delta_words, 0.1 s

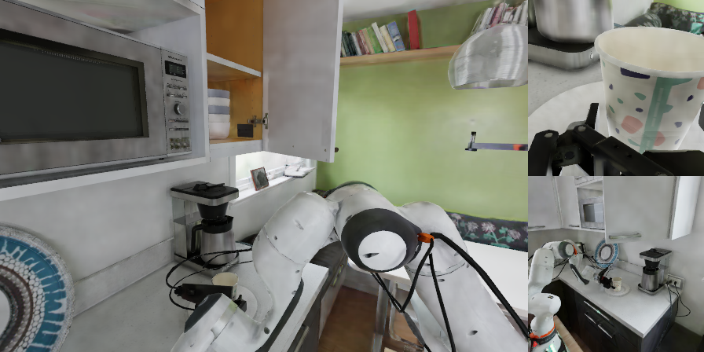R -119 563 755, 11 22 97, 99 -2 -11, 87. Camera 613, 0 20 98, 100 -1 0

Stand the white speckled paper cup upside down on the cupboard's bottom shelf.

R right 2 down 8 away 6 tipnear 1 tipleft 1 close 1
